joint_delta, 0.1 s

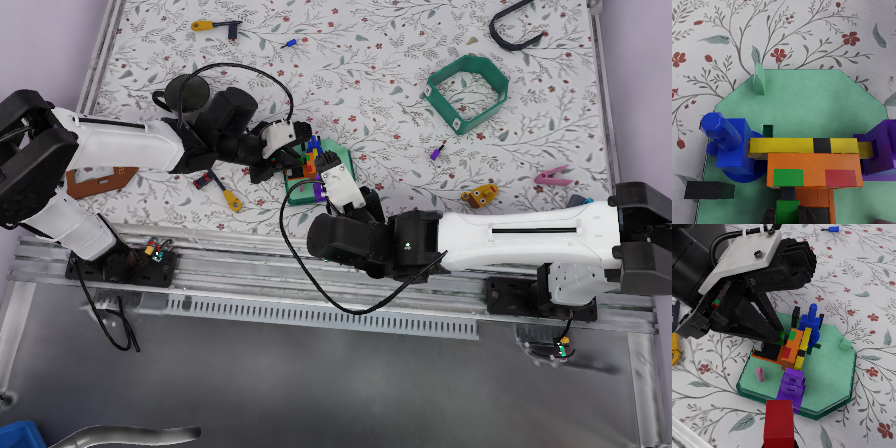R joints 89 96 66 -23 43 42, 120 5 159, 69 43 -58, 53 -85 1, 5. L joints -44 94 38 10 23 21, 230 87 53, 20 -72 -67, -97 -26 -1, 10. Camera -154 -21 854, 31 2 -95, 8 -100 1

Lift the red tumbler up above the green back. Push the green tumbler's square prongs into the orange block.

R500500500500500500495 L494515527474495501490
